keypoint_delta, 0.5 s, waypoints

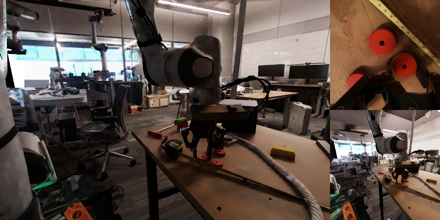R 112 257 484, 0 100 0, -100 0 -7, 36. Camera 269, 0 22 98, 100 2 0

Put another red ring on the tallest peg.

R502402549465500501538501502
